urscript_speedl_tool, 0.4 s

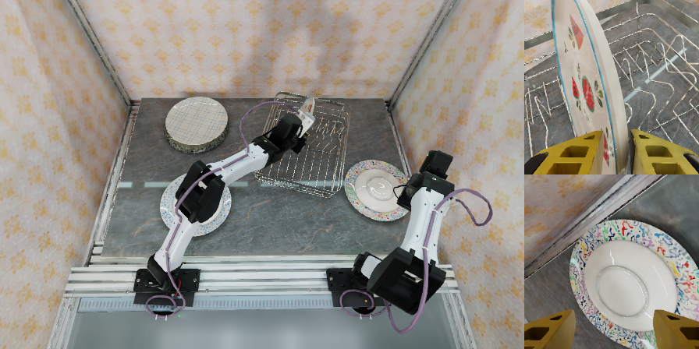R 480 806 384, 34 88 34, -45 46 -76, 48. L 152 816 629, 51 50 70, 75 13 -64, 15. Camera 971, 1 87 49, 100 -2 0

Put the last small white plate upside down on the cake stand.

speedl(in_tool([0.000, 0.000, 0.000, 0.00, 0.00, 0.00]), a=5) # right
rq_move(119) # right
speedl(in_tool([0.008, 0.005, -0.006, -0.01, 0.01, -0.02]), a=5) # left
rq_move(255) # left
